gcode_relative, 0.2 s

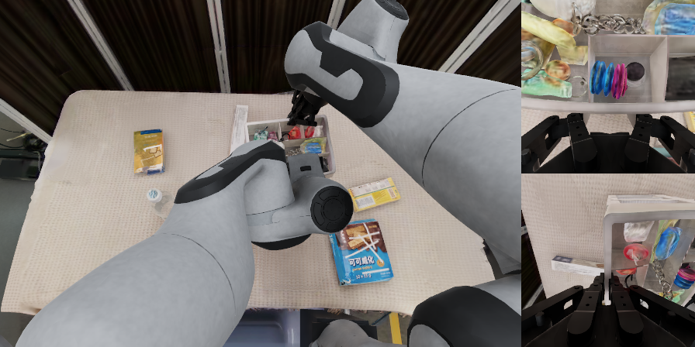R 545 -82 239, -4 35 -94, -98 -17 -2, 5. L 385 -91 148, 40 8 -91, 19 -98 -1, 53. Camera 146 -14 849, 37 1 -93, 5 -100 1

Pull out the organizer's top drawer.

T1 G91 G1 X0.0 Y0.0 Z0.0 A0.2 B-0.1 C0.1 S0.0
T2 G91 G1 X-5.0 Y-1.1 Z0.3 A0.1 B0.0 C-0.1 S61.7
